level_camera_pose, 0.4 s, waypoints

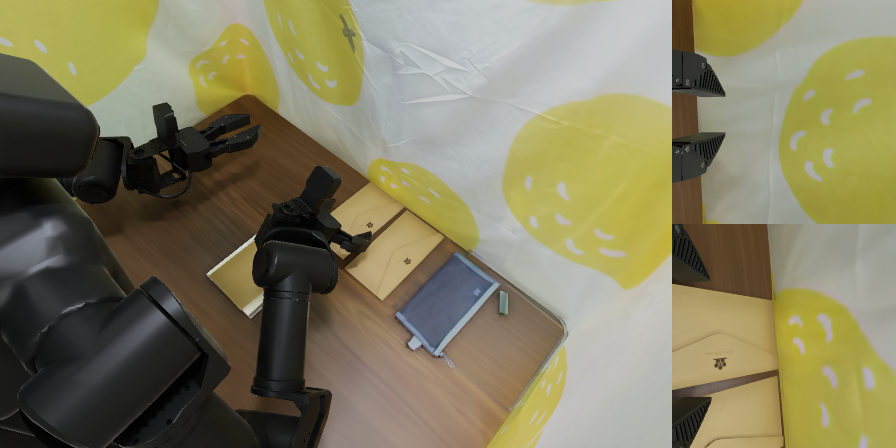R 33 814 547, 53 66 54, 69 5 -73, 107. L -196 704 728, 74 17 66, 67 0 -75, 38. Camera 838, -1 84 55, 100 1 0
R508704387553566554569505427107 L451676432574517566567500425038

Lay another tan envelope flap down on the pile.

R507709387552566554569505427108 L451676432574517566566500425038
